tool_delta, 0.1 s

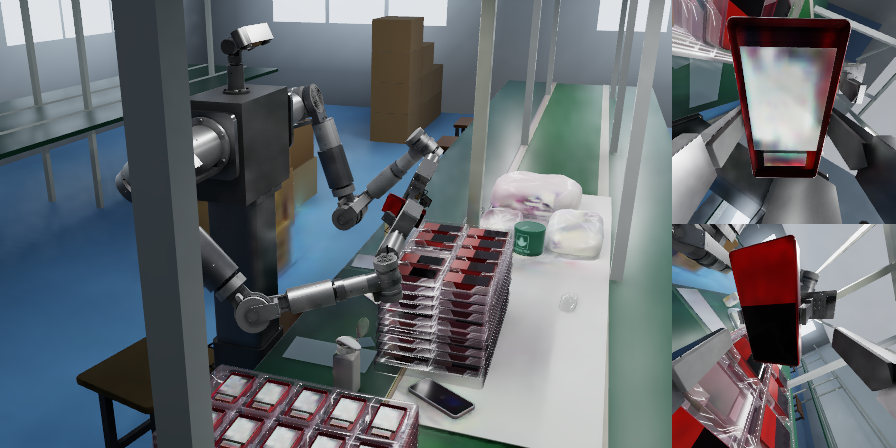R 188 624 1775, 25 -4 97, 44 -88 -15, 80. L 188 625 1827, -38 29 -88, 28 -87 -41, 59. Camera 978, 0 34 94, 100 0 0

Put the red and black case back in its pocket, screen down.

R500499486500500500500 L511500499518505505460
